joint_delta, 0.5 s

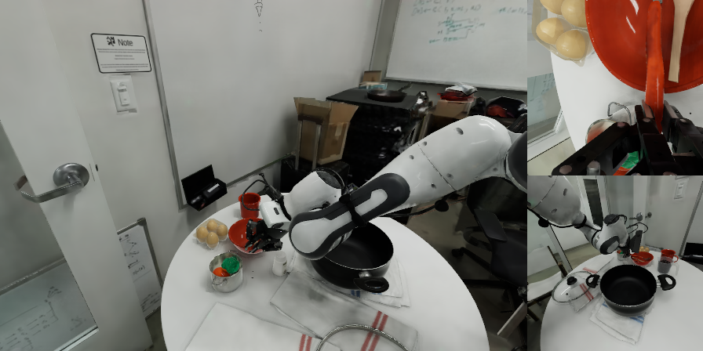R joints -8 97 23 -46 -8 174 -123, 834 69 73, 56 22 -80, -73 -33 -60, 14. Camera 449 519 631, 53 -71 -46, -80 -60 1

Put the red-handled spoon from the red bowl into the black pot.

R473313468246503559553486
